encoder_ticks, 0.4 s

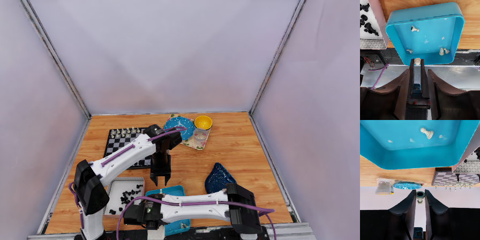R joints 84 108 87 -67 25 -95, 138 45 134, 42 -2 -91, 2 100 -1, 15. L joints -49 110 105 -89 3 -49, 185 42 179, -10 1 -100, 0 -100 -1, 30. Camera -108 -16 886, 67 -4 -74, -4 -100 1
3008,3277,3036,1282,2329,968,15,1492,3294,3247,1031,2086,1495,30

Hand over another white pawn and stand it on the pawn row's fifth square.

3009,3275,3042,1273,2319,965,9,1492,3294,3247,1030,2086,1495,30
